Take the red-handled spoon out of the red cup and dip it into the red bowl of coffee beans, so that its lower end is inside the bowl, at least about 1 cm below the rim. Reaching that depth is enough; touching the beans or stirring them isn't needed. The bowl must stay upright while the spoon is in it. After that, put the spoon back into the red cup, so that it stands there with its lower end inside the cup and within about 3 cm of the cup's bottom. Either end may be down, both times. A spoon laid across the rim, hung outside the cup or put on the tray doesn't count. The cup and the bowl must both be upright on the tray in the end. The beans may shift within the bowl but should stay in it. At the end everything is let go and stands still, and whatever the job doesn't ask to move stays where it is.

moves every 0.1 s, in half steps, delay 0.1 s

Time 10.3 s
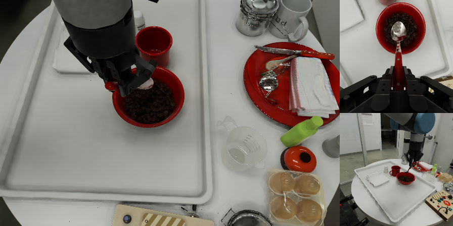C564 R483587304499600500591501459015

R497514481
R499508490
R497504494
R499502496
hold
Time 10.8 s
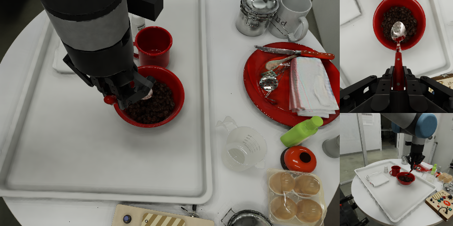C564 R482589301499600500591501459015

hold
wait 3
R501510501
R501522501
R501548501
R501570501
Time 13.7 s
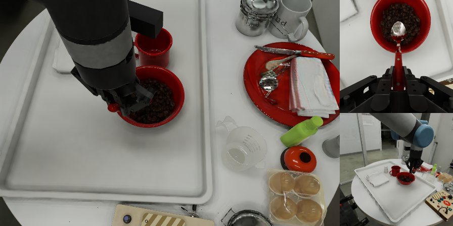C564 R482596302499600500591501459015

R521400638
R522422664
R523452674
R525474675
R520488647
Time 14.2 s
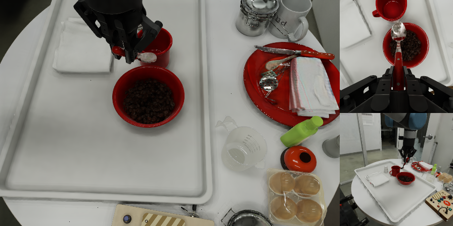C564 R485583322499600500591501459015

R517498617
R512502576
R508500544
R506500524
R505498512
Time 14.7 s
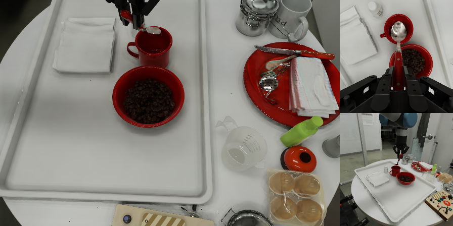C564 R486583339499600500591501459015

R504498504
R504496502
R506496500
R504496499
R503498500
hold
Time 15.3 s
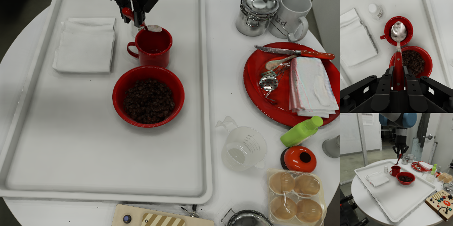C564 R487583340499600500591501459015

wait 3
R499512499
R499522499
R499550499
R497576500
R499600501
R498614504
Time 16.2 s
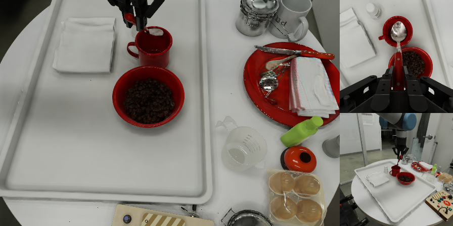C564 R488587340500600500591500459015

R500610508
R501602513
R501582513
R501566513
R498544510
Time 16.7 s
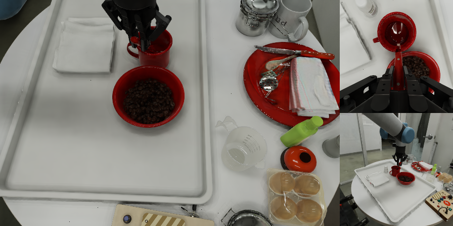C564 R489602341500600500591500459015

R495528507
R496518504
R494512503
R494508503
R494506503
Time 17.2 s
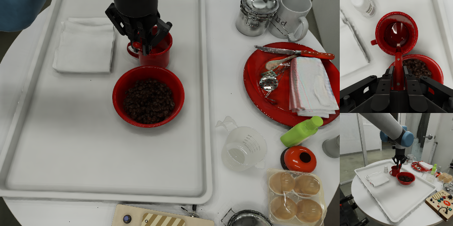C564 R489606342500600500591500459015

R496504501
R496504501
hold
hold
hold
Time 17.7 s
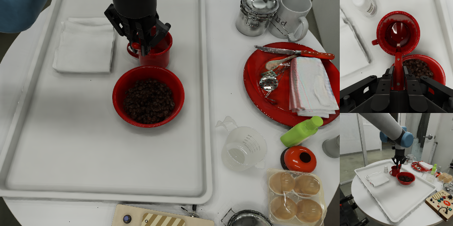C564 R488607342499600500591501459015

hold
hold
R501498499501500499540
R501496499501500499540
R501496499500500500540
R501494499499500499540
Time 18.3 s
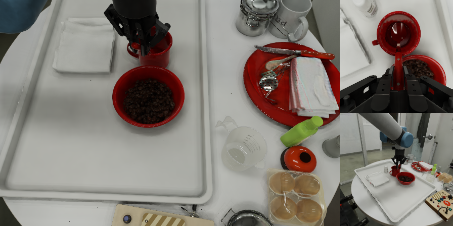C564 R488607342499600500591501459021

R500486497499500499529
R501476499499500499514
R501448499
R501424499
R501402499
